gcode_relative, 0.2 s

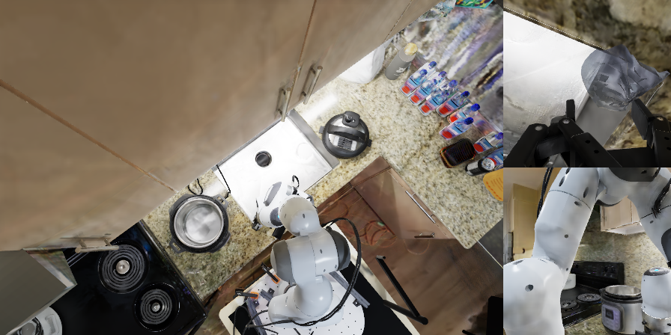R 366 -106 164, 20 7 -98, -34 94 0, 55. Camera 300 -9 1690, 17 -14 -98, -64 -77 0

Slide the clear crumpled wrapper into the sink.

G91 G1 X-4.2 Y-4.6 Z3.5 A0.5 B-1.0 C-0.7 S60.1
